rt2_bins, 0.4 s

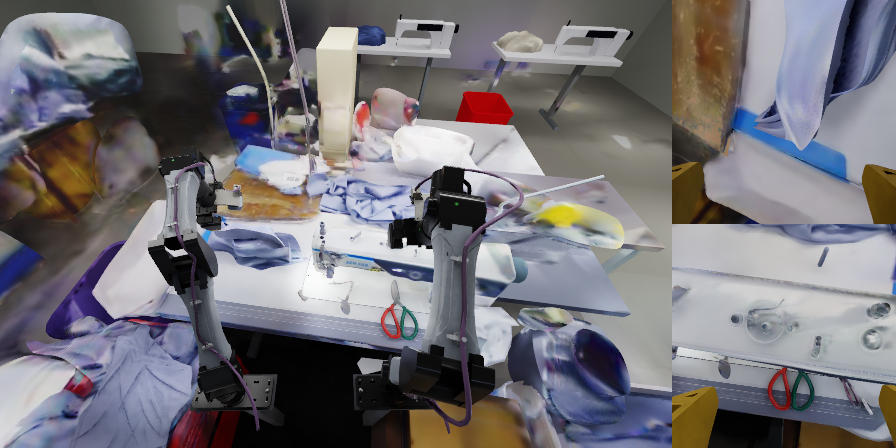R 274 -256 319, 47 -1 -88, 1 -100 1, 93. L 476 329 209, 30 0 -95, -95 -13 -29, 92. Camera -126 -52 828, 66 -1 -75, -1 -100 1

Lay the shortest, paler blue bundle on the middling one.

0 128 128 128 128 128 128 0 106 116 163 62 128 175 0
